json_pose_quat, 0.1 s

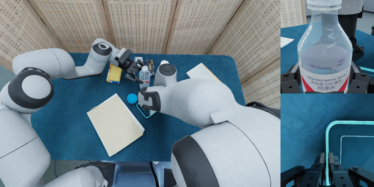R 478 -76 30, 0 -1 -100, -69 72 0, 4. L 559 20 130, -45 -86 -25, -89 46 0, 58. Camera 160 6 862, 37 4 -93, 9 -100 0
{"right": {"position": [0.478, -0.076, 0.030], "rotation": [0.003, 0.374, -0.927, 0.003], "gripper": 0.004}, "left": {"position": [0.559, 0.020, 0.130], "rotation": [0.523, 0.409, -0.676, 0.320], "gripper": 0.058}}

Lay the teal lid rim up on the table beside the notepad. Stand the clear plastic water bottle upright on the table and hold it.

{"right": {"position": [0.479, -0.076, 0.024], "rotation": [0.001, 0.374, -0.927, 0.001], "gripper": 0.000}, "left": {"position": [0.558, 0.020, 0.127], "rotation": [0.521, 0.411, -0.678, 0.315], "gripper": 0.018}}
